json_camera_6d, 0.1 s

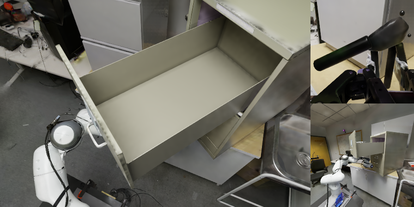R -22 -48 1148, -43 -69 59, 90 -37 22, 36. Camera 1104, 1 -56 -83
{"arm": {"position": [-0.022, -0.048, 1.148], "rotation": [-0.065, -0.628, -0.776, 0.903, -0.368, 0.222], "gripper": 0.036}}

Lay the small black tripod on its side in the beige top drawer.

{"arm": {"position": [-0.023, -0.049, 1.146], "rotation": [-0.063, -0.622, -0.781, 0.904, -0.367, 0.219], "gripper": 0.000}}
